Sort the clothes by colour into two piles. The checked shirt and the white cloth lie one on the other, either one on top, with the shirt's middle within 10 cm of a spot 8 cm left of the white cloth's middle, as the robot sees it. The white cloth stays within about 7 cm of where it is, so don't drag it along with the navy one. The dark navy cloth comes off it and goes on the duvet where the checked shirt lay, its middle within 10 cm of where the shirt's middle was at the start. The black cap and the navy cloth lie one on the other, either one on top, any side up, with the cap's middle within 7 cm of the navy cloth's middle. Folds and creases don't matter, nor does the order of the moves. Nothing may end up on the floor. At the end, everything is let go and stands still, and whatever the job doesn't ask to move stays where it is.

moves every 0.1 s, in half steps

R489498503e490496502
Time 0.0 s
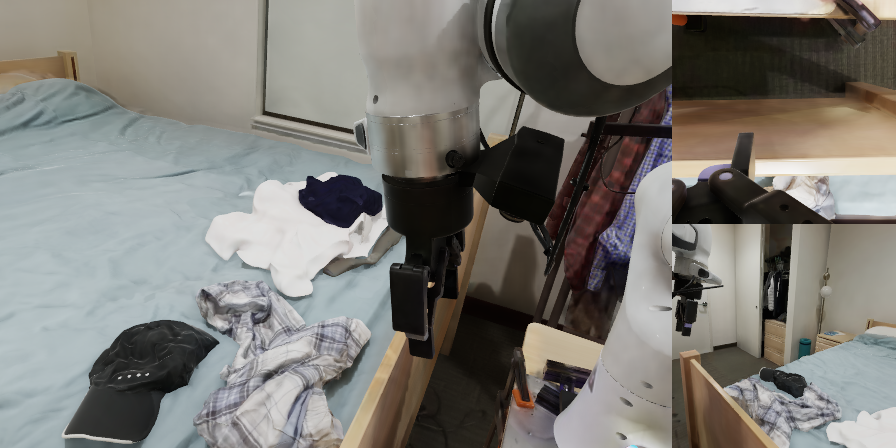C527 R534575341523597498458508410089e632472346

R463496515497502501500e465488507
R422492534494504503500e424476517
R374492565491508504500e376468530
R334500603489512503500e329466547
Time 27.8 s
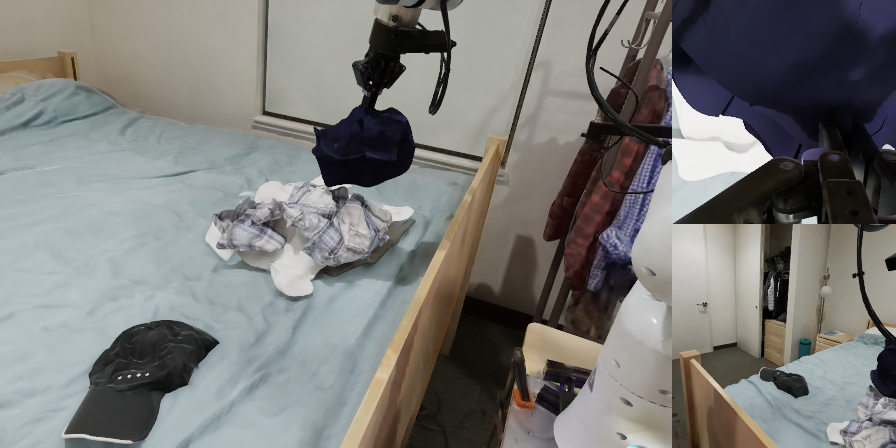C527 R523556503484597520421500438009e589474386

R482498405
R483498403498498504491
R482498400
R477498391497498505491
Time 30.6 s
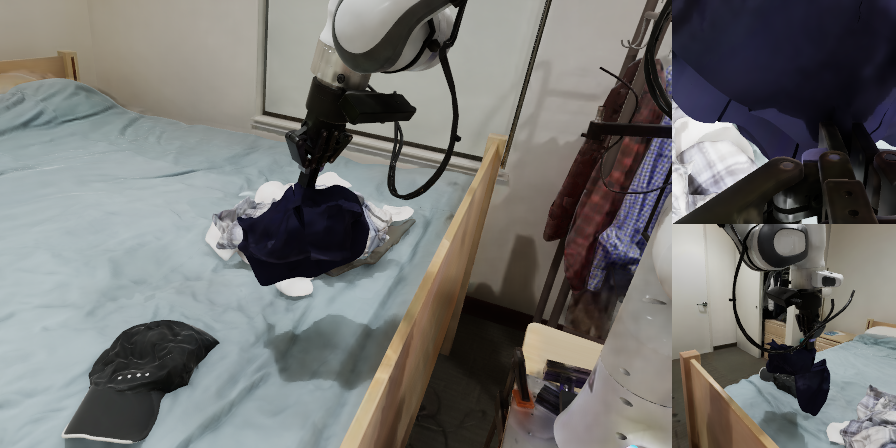C527 R495577432479597507431490428009e598468364

R476564456495504504491
R473566457495504504491
R468566457497504505491
R462574451497506505491
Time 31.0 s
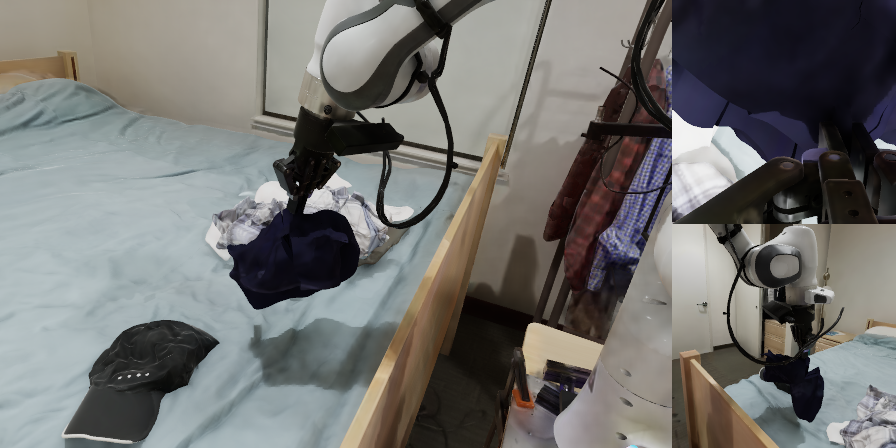C527 R491587427478597507432490427009e593469366

R471560456497506505491
R468562454496506503491
R464562452498506504491
R459568449498506504491
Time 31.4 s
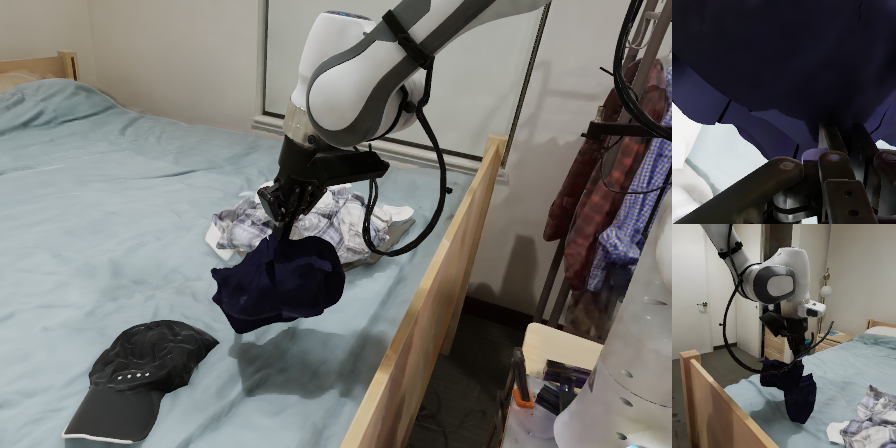C527 R486596421478597506432489428009e586471369

R468554458
R466556457
R461556457
R452562453
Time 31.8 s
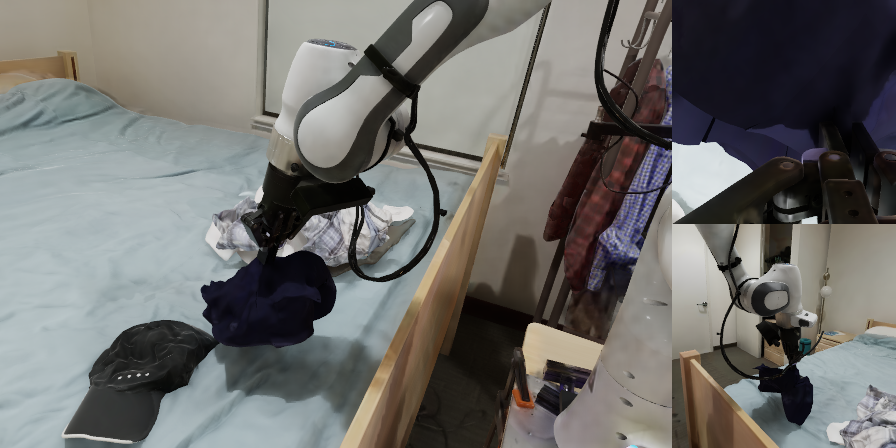C527 R481604415477597506431488428009e580473371

R461552462
R458556460
R452558457
R444562451
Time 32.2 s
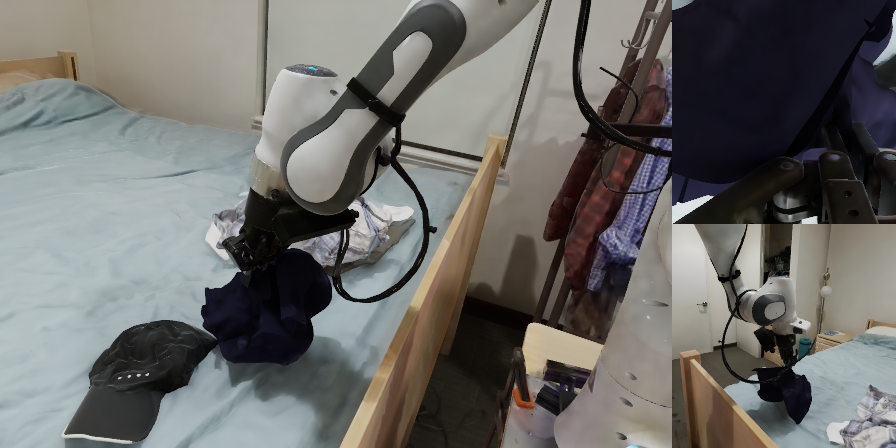C527 R475612409477597506431489428009e573476373

R455550461
R456554459
R459556465
R461554466
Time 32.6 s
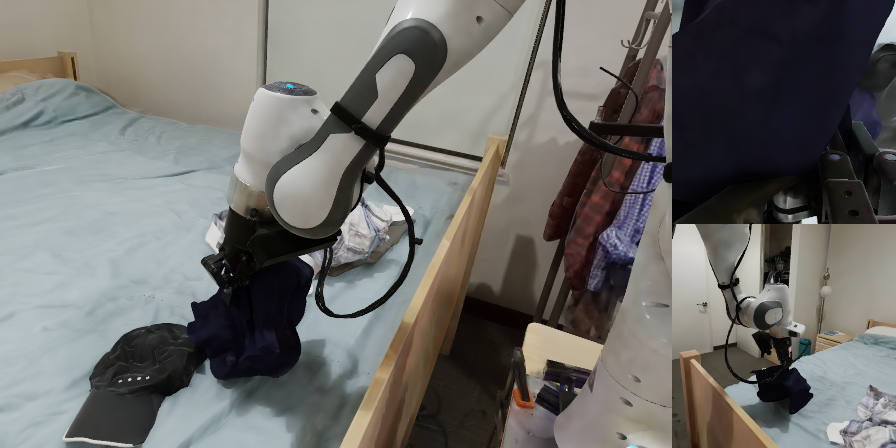C527 R469616403477597506431488428009e567479373

R463556467
R467556472
R472556476
R478554482
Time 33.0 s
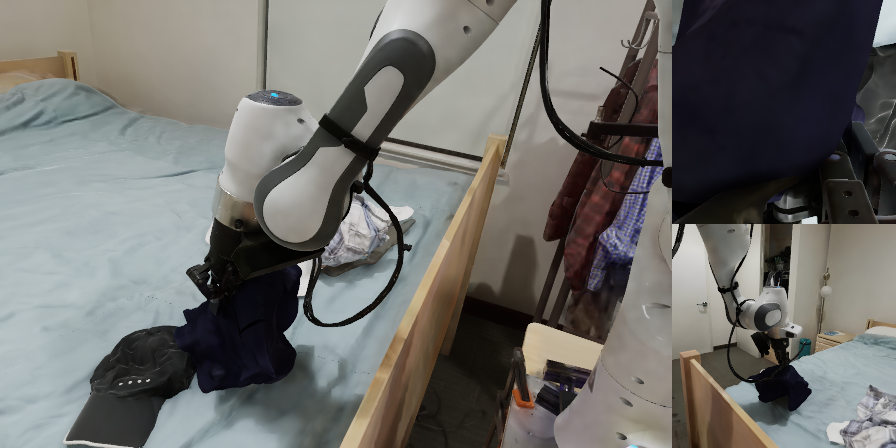C527 R465618400477597507431488428009e564481373

R481554485
R481556484
R481560484
R481562481
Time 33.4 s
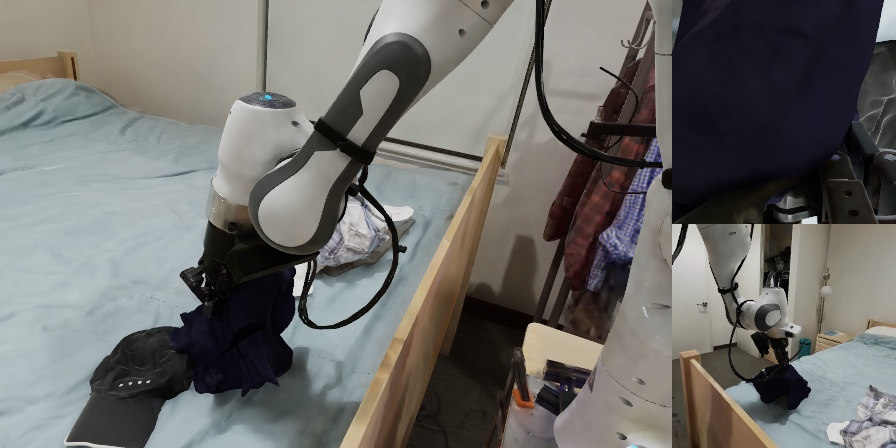C527 R463619398477597507431488428009e562482372

R481566481
R482566482
R488566485498502499540
R491564486498502499540
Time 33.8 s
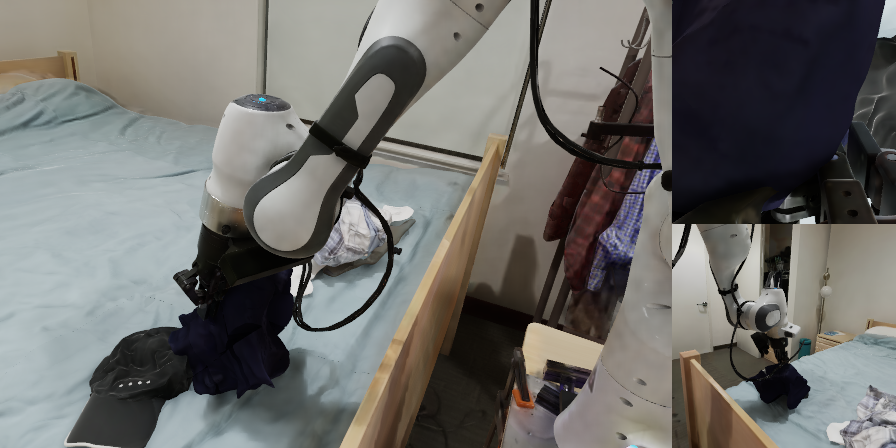C527 R461620397476597507432488428015e561483372

R495564488496502498540
R503558495497504496531
R511548501497506496522
R516544499496506495513
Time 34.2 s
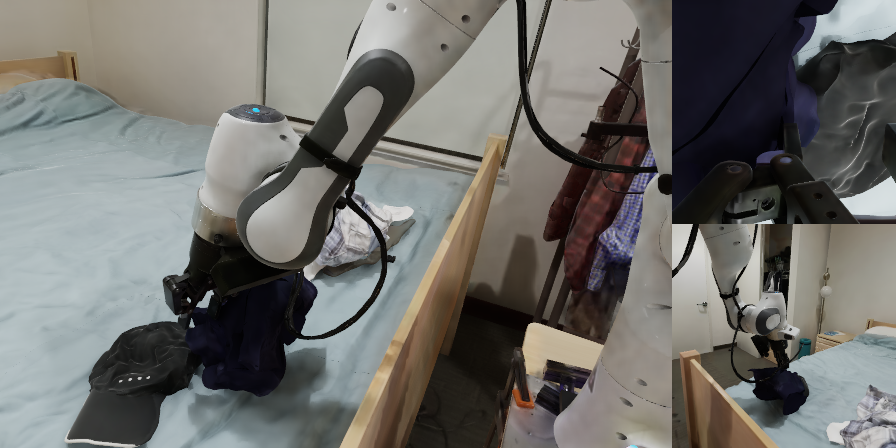C527 R458622396474596507432487427049e558485372

R522544498497504494500
R522544498497504494500
R521544495497504494500
R521544495497504494500
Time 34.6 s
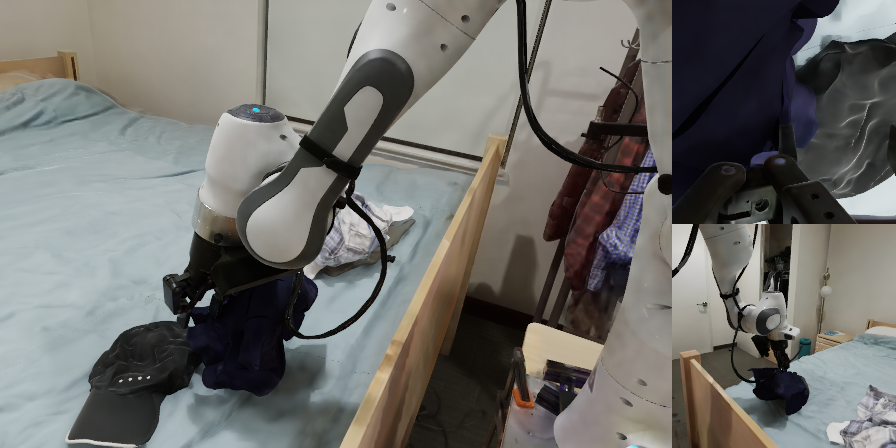C527 R458622397474596507432487428051e558485372

R521544495497504494500
R521544495497504494500
R521542495497504494500
R521542495497504494500
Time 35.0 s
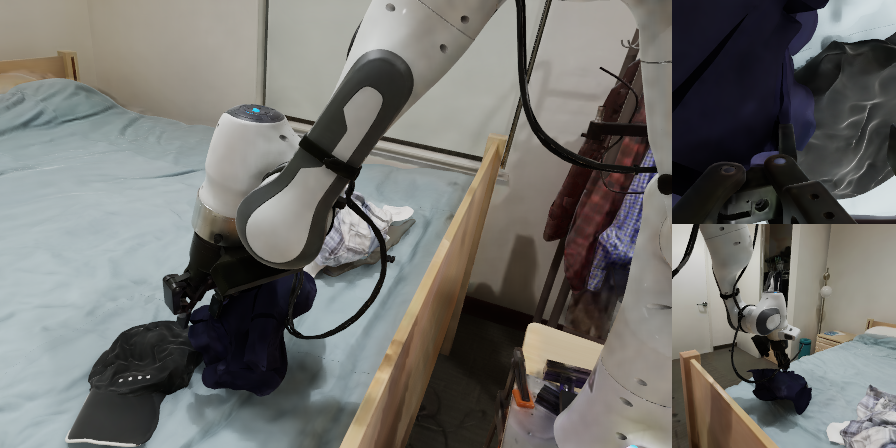C527 R458622397474596507432487428051e558485372

R521542495497504494500
R521542495497504494500
R522542493497504494500
R522542493497504494500
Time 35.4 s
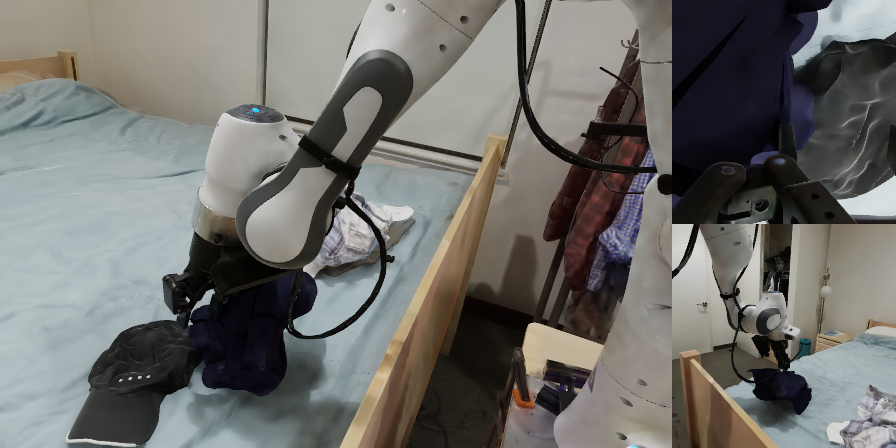C527 R458622397474596507432487428051e558485372

R522542493497504494500
R522542493497504494500
R522542493497504494500
R522542493497504494500
R522542493497504494500
R522542493497504494500
R522542493497504494500
R522542493497504494500
R522542493497504494500
R500500500500500500500
hold
R503504499
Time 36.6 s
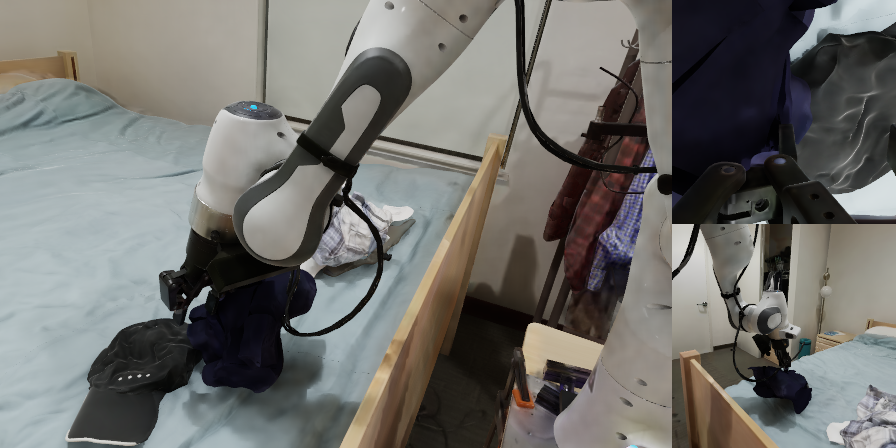C527 R457621397473596508433487427051e558485372

R513510498
R515512497
R516512495
R516514495
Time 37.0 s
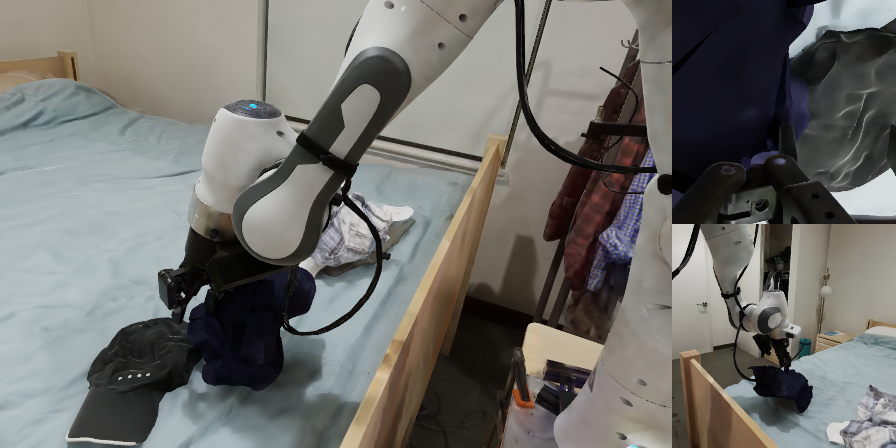C527 R456620397473596508433487427051e558485372

R516514495
R516512495
R513510496
R511508497
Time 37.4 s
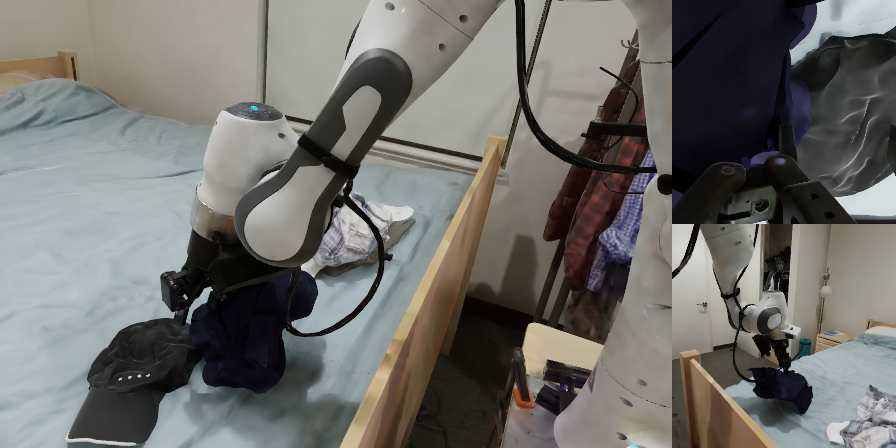C527 R457621397474596508433487427051e558485372

R509506496
R506506497
R505504496
R505504496
R505504496
R496470491498506499500
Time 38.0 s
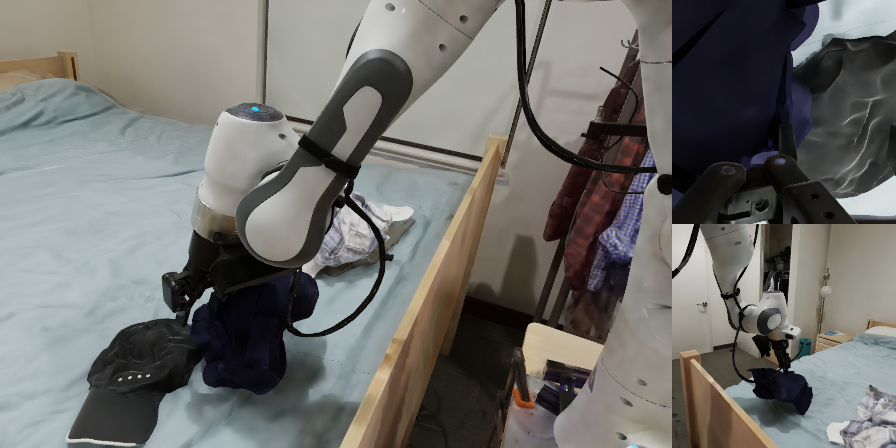C527 R458622397474596508432487427051e558485372

R485434485496508498500
R481424484493522496500
R477418484491536495500
R472420485490544497500
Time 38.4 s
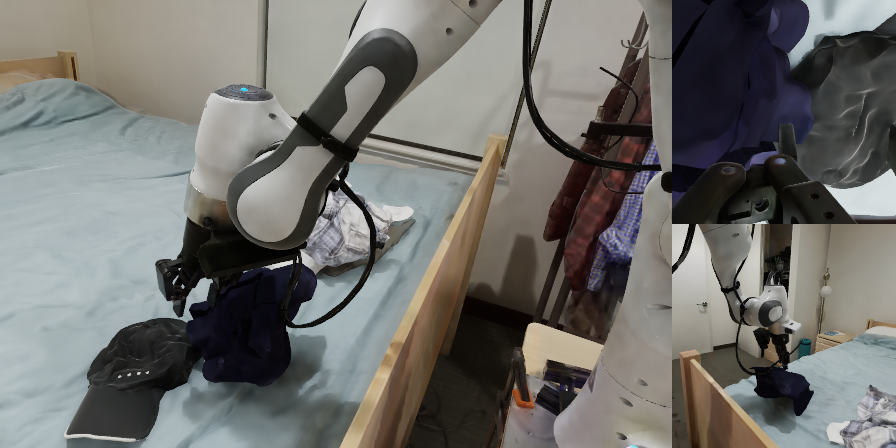C527 R457617397477597507426488434051e560483371

R467424485490548497500
R464428486488550496507
R462428487488552498507
R459430488488552498514
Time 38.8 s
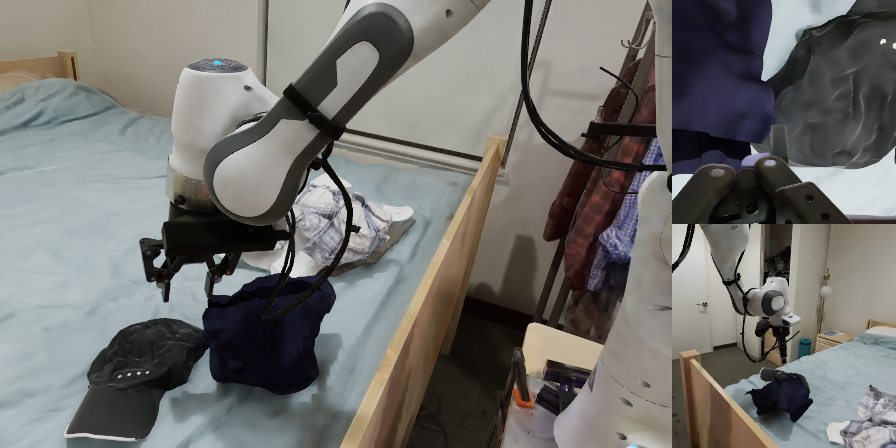C527 R455610395483598508411488457060e561482369

R457430487488552498508
R455432486486552497514
R452434484485552499508
R447440484485552499515
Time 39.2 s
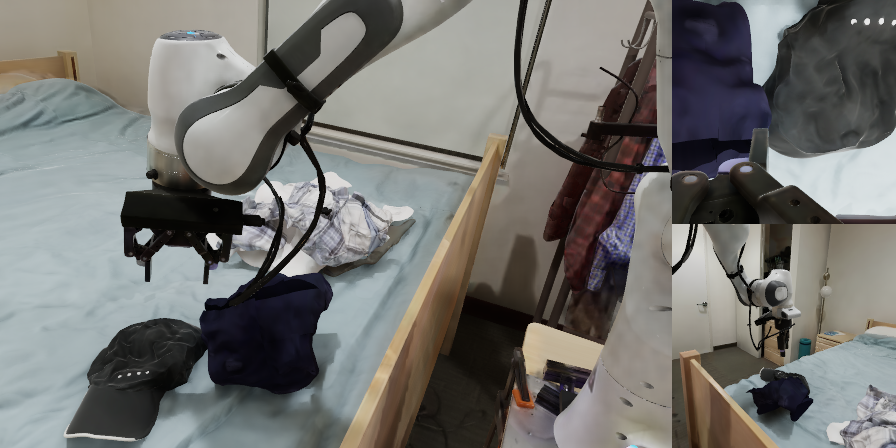C527 R451603395488599507402489482077e560482367

R443446484485552499508
R439450482486552497510
R438454481486550497500
R444464482489536499500
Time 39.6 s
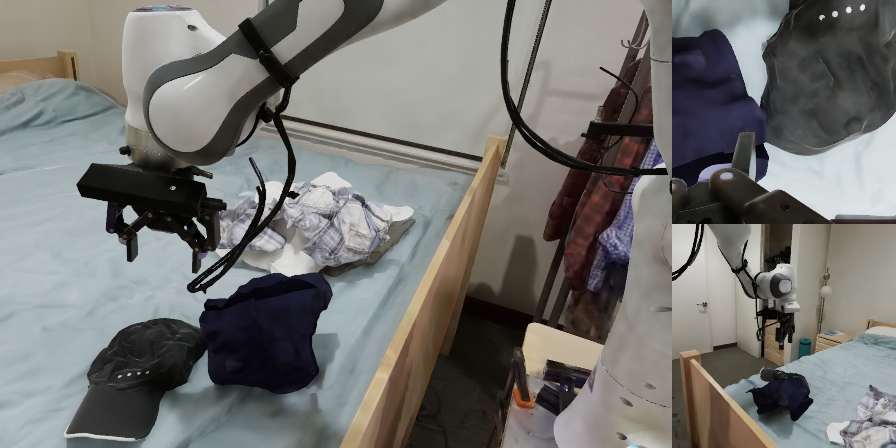C527 R447598394492600504401492507088e558484367

R454472485492522503500
R464478486494510503500
R472480485494506503500
R474476484494504503500
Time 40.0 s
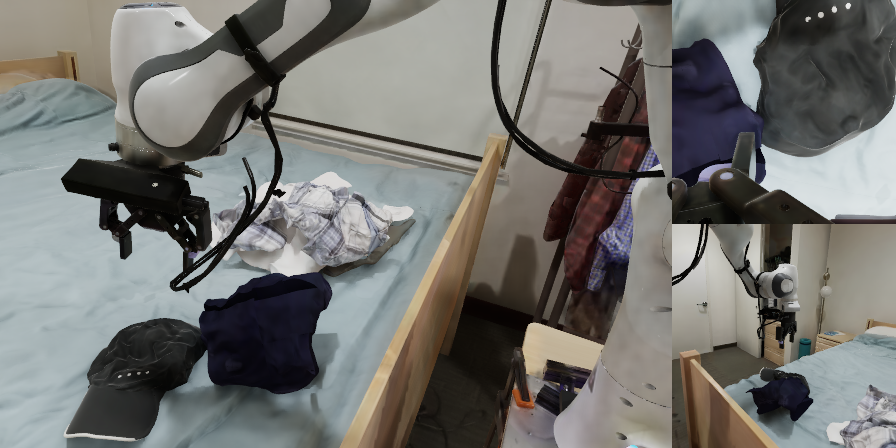C527 R445598394493600503401492513088e556485367

R474474484495504504500
R480478487
R487486491
R496494495
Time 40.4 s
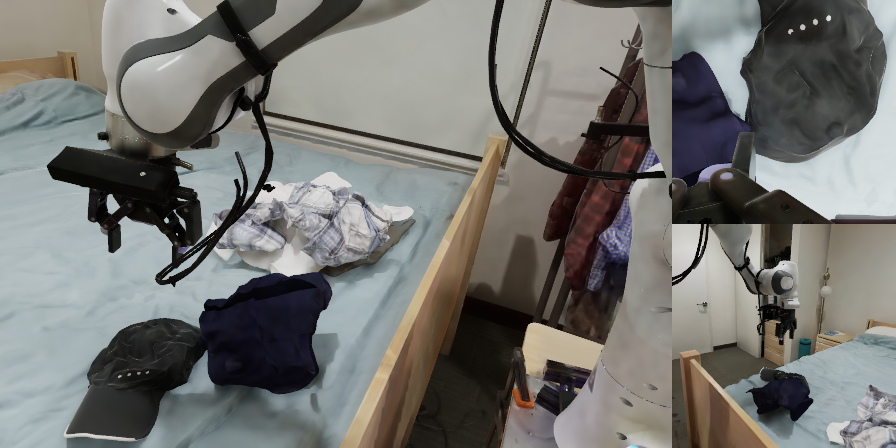C527 R442595392491600502402491515088e556485366

hold
R501502503
R501504503
hold
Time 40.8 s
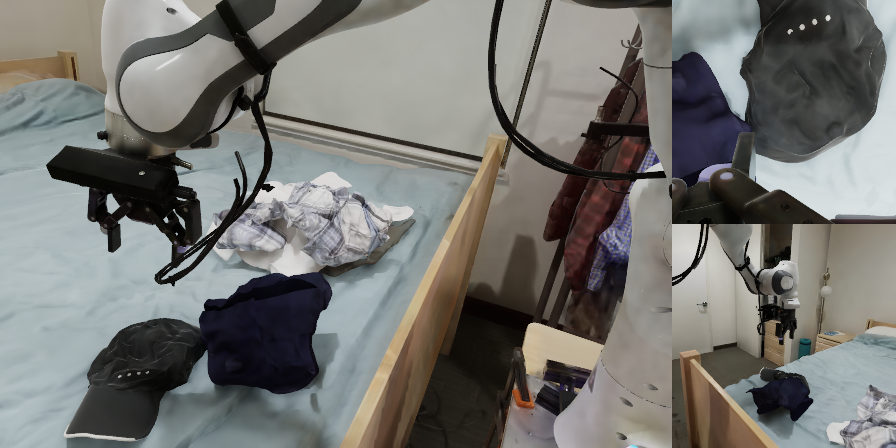C527 R442595392491600502402491515088e556485366

hold
hold
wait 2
R496528500
R490558502499496502500
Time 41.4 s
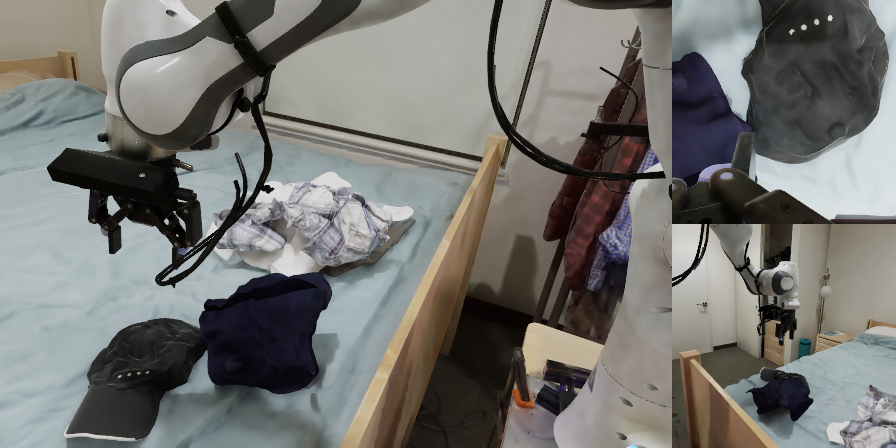C527 R442597392492600502402491515088e555486366

R486580502
R480596503500494504500
R477602501502494505500
R477596501501492507500
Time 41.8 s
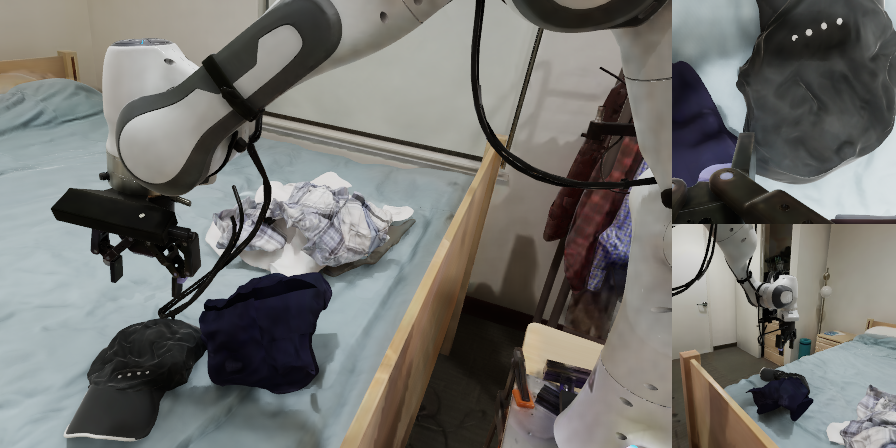C527 R441610393492600502402491515088e550491367

R475594501501492507500
R475592501499490506500
R474586502499490506500
R471588503499490506500
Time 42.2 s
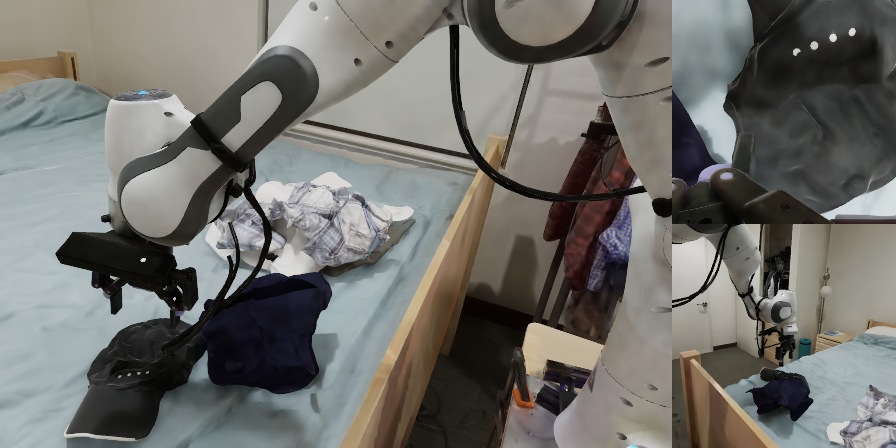C527 R439624393491600503401490514088e544498367

R471592503499492506500
R473582504499492506500
R474578502499494506500
R476572503497494505500
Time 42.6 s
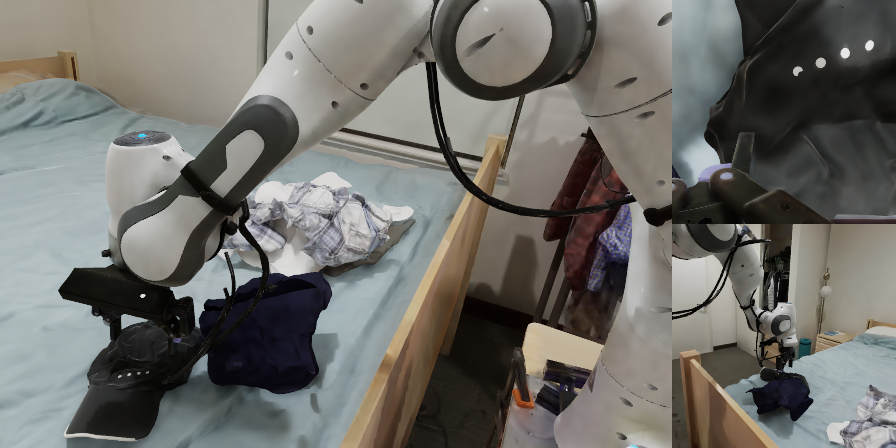C527 R437637393490599503401490513088e538506368

R477564501497494505500
R477558501497494505500
R480538503497494505460
R483520502497494505460
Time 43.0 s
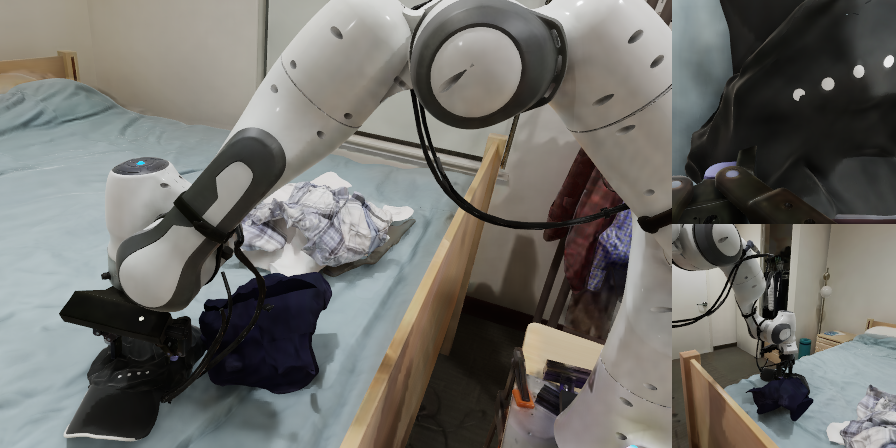C527 R436645393490599503401490513080e535512369

R486506502497494505460
R487498500497494505460
R489498499497494505460
R494500499498494504460
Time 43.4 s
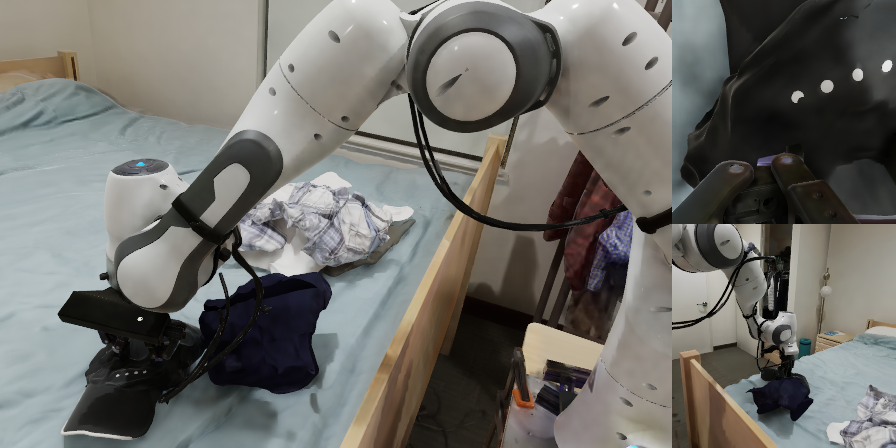C527 R434645393489599502401489511045e534513369

R498502499499496502460
R500502500499498502460
R501502498500500500460
R501502498500500500460
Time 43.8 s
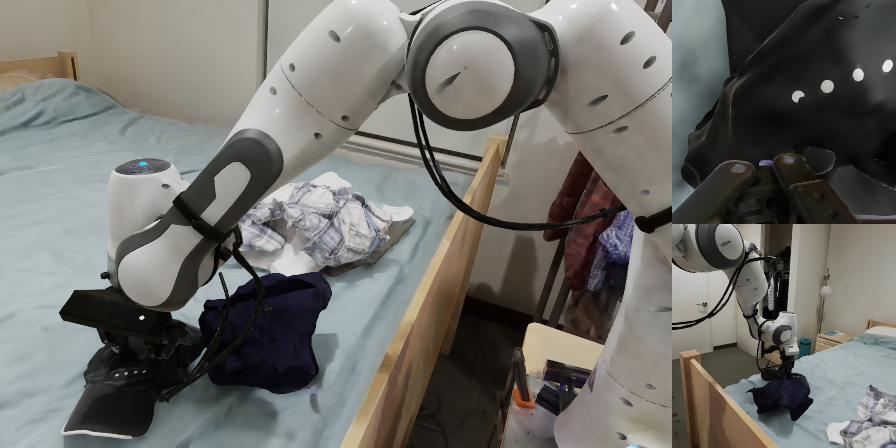C527 R434645394488599502401488510045e535513370

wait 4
R503482499
R503464499
R503434499
R503406499
R508370497
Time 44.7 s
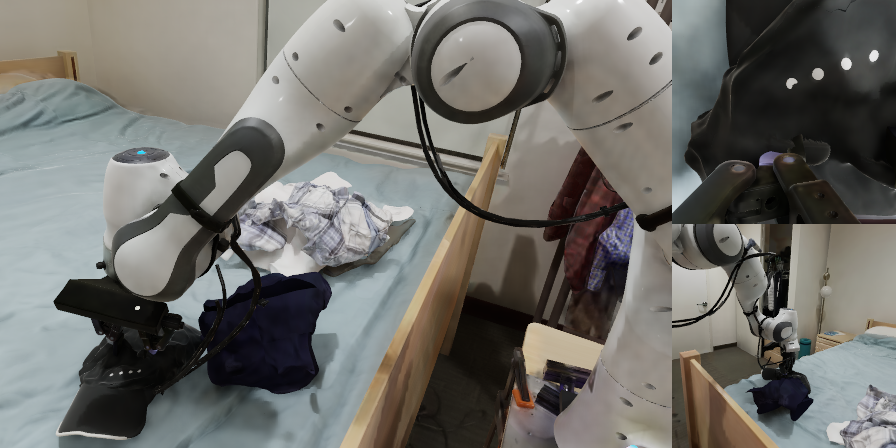C527 R432640394486599502402486510045e536510370

R517346498
R526330498
R532324499501500494490
R538372500501500494490
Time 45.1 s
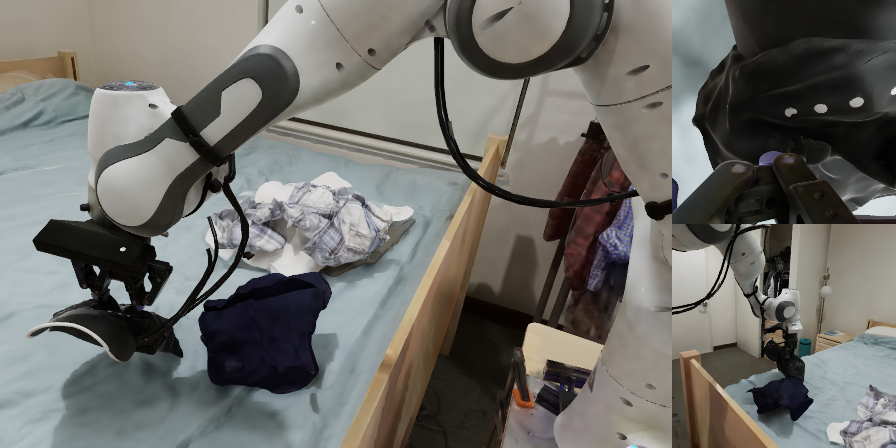C527 R429617393485599501402485510045e542500369

R540424501504500493490
R542470502504500493490
R537494503505502491490
R531498505505502491490
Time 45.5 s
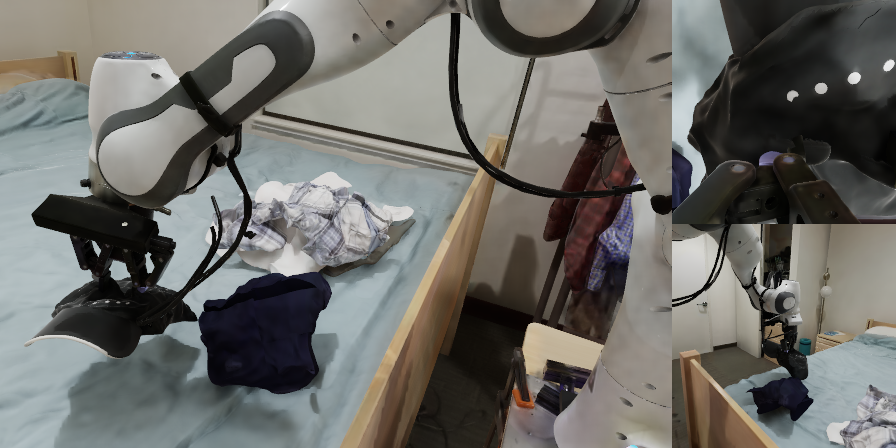C527 R431612393485599500402485510045e545496368

R526492507504502493490
R522488505505502496490
R516486504
R512488502
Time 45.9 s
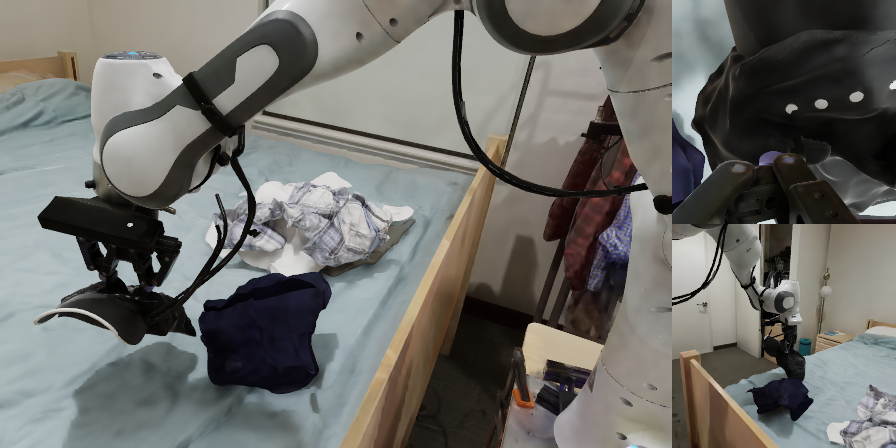C527 R434611393487599502401487509045e546495368

R507492499
R503496499
hold
R497504501
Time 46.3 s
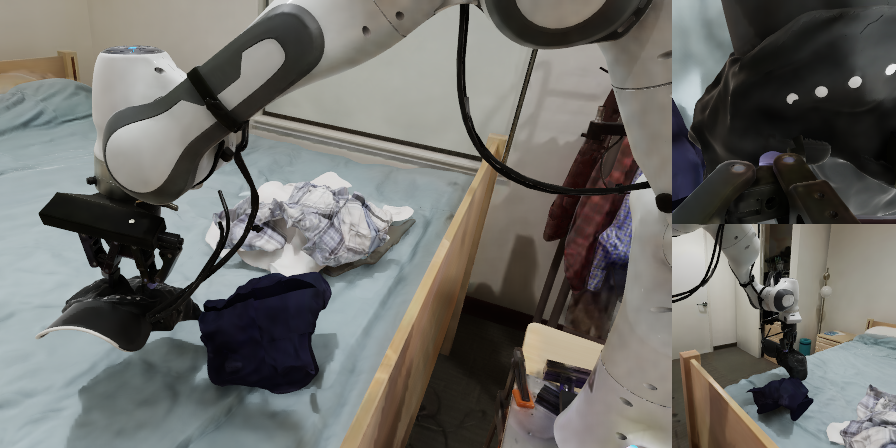C527 R435610393488599502401488510045e547494367

R497504501
R497504501
R495502502
R495502502
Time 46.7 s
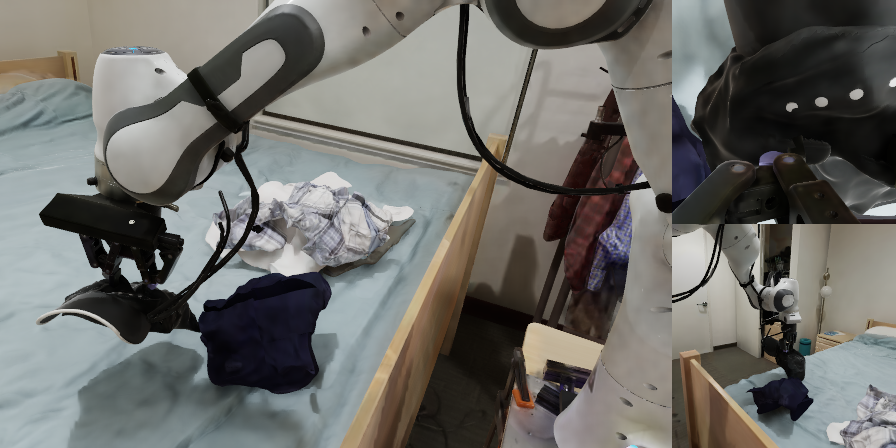C527 R435610393488599502401488511045e547494367

R495502502
R495502502
R495502502
R526472511
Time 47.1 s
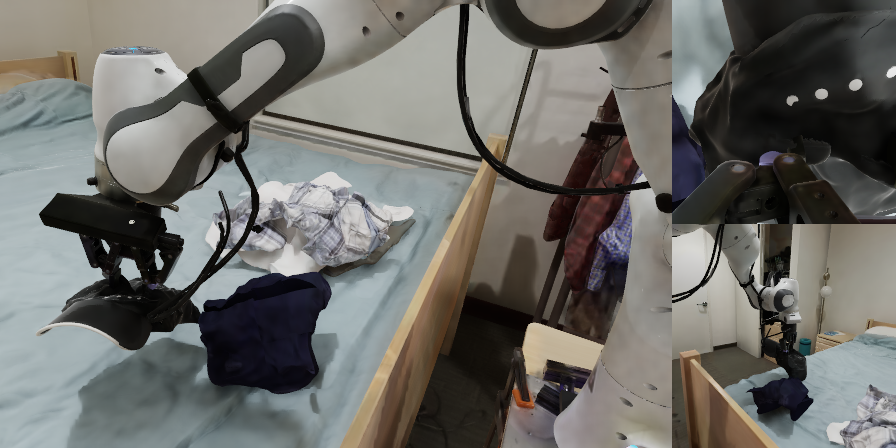C527 R435610393488599503401488511045e548493367

R554440521
R580430528
R600428529
R609436525500496500490
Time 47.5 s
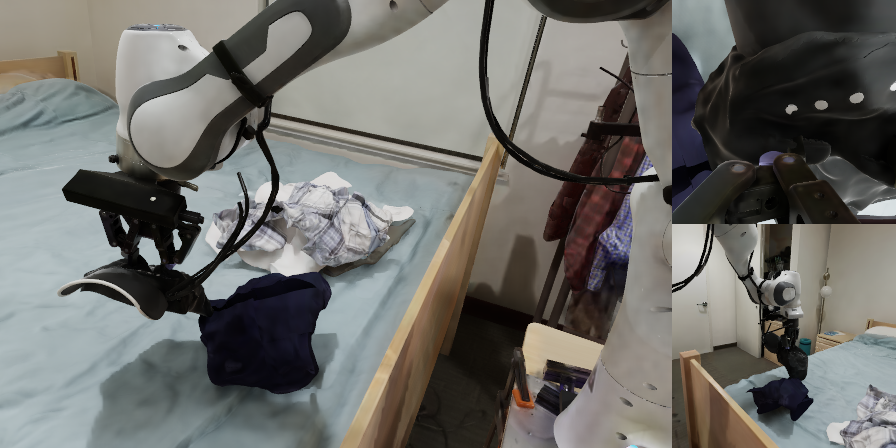C527 R442603398487599504402487513044e554487367

R615454521500494500490
R615470521501492503490
R612480522501492503490
R611490524501494503490
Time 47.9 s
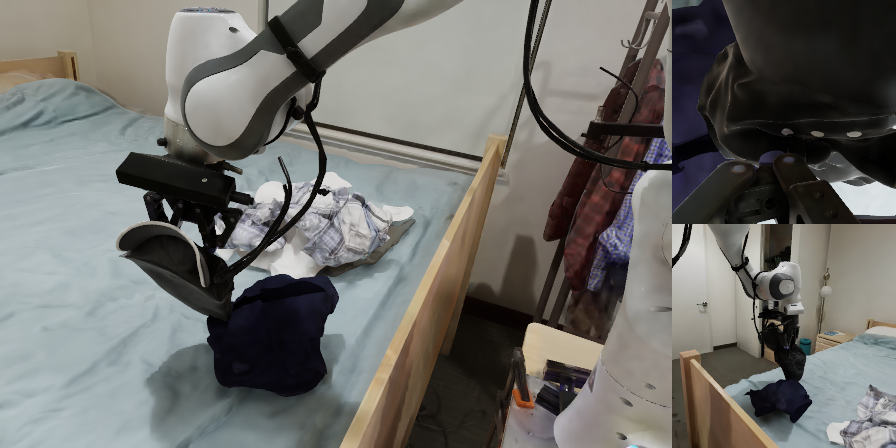C527 R457598403488599504402488513044e565480367

R611496524501494503490
R609498525502494505490
R604512525502494505490
R598524524502494505490
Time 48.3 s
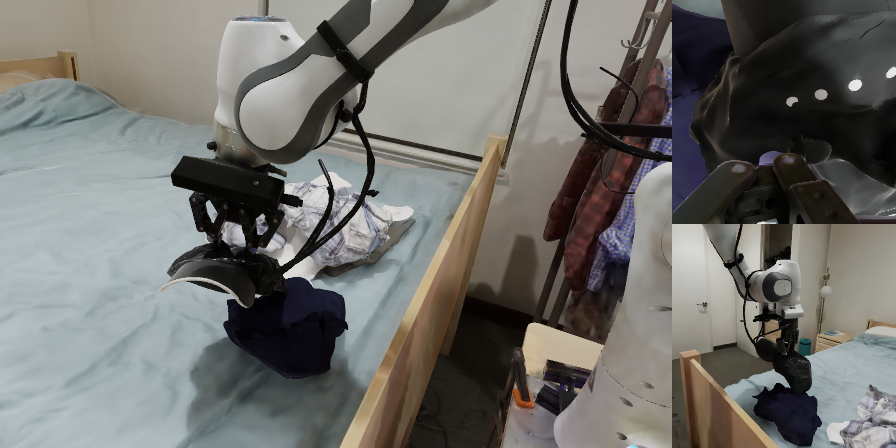C527 R471600407488599505402488513044e573475368

R590530522502492505490
R562520514502492505490
R541524508502494505490
R524526506502494505490
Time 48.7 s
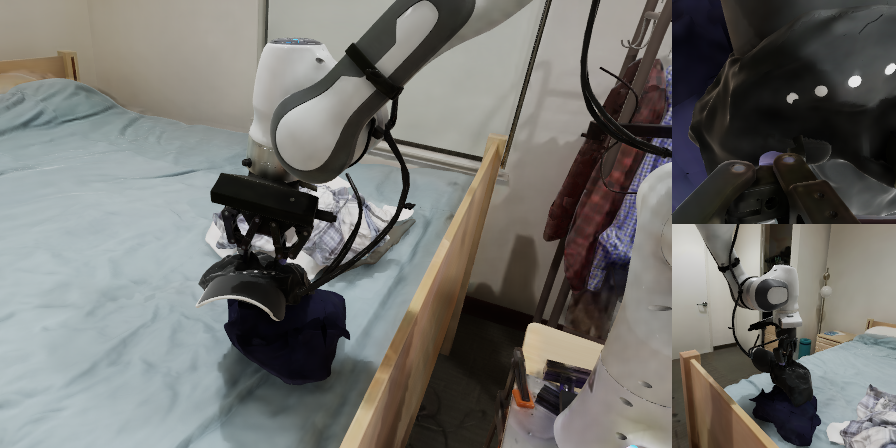C527 R481606409488599505402488512044e576474368

R518530505502494505490
R514530507502494505490
R509526509502494505490
R502524510502496505490
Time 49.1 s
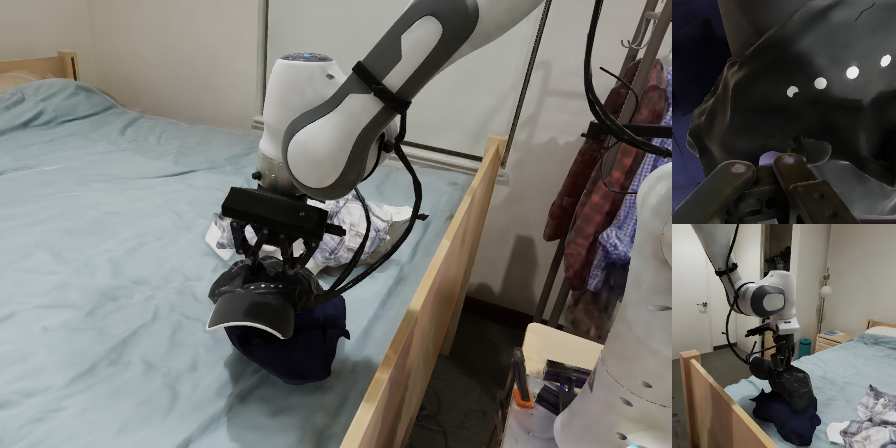C527 R484609409488599506402487512044e576474368

R497522510500496504490
R495522509500496504490
R494522508500496504490
R495524506500496504490
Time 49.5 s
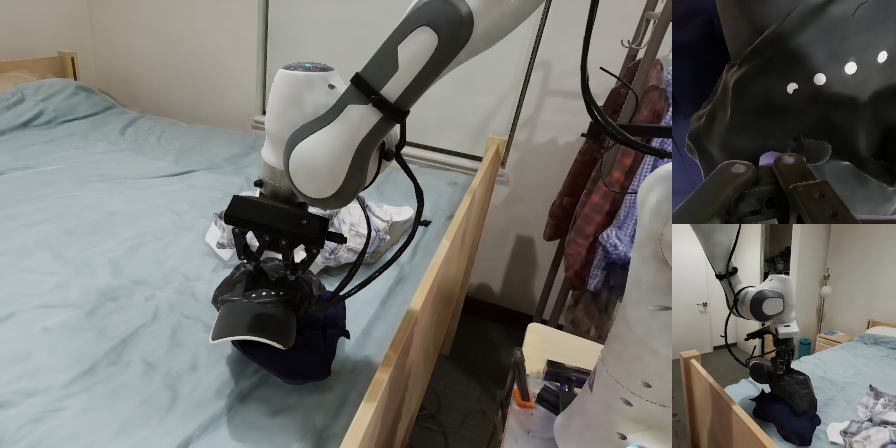C527 R484612409488599506402487512044e574475369

R493522505500496504490
R493516505500496504540
R491510504499496506540
R491506504499496506540
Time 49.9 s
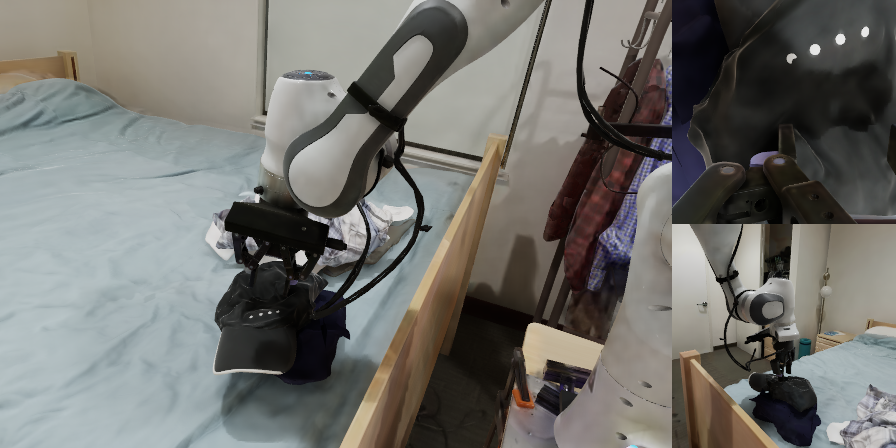C527 R484614410487599507402487511056e573475369

R492504503497496505536
R495504502498496504527
R495504502498496504518
R495504502498498504509
